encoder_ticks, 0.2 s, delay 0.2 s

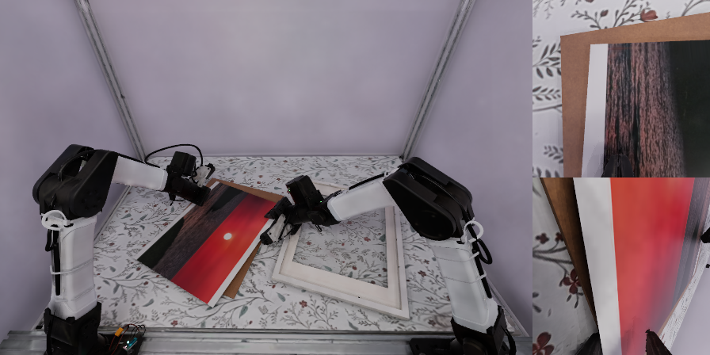R joints 44 126 74 10 -11 -100, 373 8 22, 40 65 -65, 33 56 76, 30. L joints -16 120 72 -5 4 11, 484 247 18, 57 -24 -79, -46 -88 -7, 0. Camera -179 3 650, 77 2 -63, 2 -100 -2
2550,3477,2887,2162,1918,910,30,1863,3414,2869,1991,2090,2174,0

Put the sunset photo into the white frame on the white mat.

2548,3504,2800,2501,1883,959,30,1858,3411,2866,1960,2091,2157,0
